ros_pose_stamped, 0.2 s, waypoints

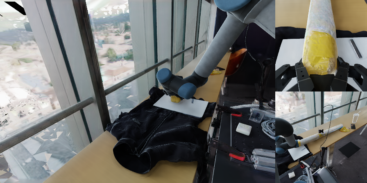R 612 -205 51, -1 -67 -74, -100 2 0, 55. Camera 334 578 474, 55 -72 -41, -81 -57 -8
pose: {position: {x: 0.6121, y: -0.2054, z: 0.0507}, orientation: {x: 0.654, y: -0.666, z: 0.253, w: 0.255}}
gripper: {position: 0.0551}

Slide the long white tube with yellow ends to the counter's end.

pose: {position: {x: 0.6126, y: -0.2217, z: 0.0553}, orientation: {x: 0.655, y: -0.665, z: 0.252, w: 0.255}}
gripper: {position: 0.0154}
